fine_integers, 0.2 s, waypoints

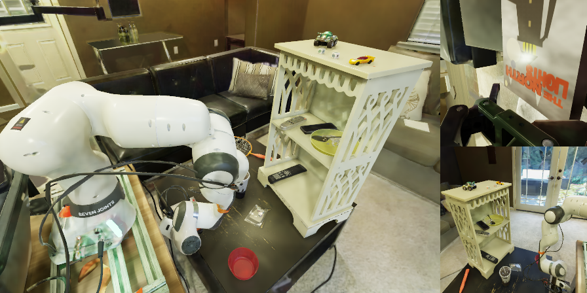R 191 189 13, -1 84 -55, 0 -55 -84, 85. Camera 83 -496 912, 41 70 -59, 86 -51 -2
19075,18883,1331,-21522,-81,59,8505

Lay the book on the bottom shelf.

19009,19126,1339,-21496,-39,54,8540
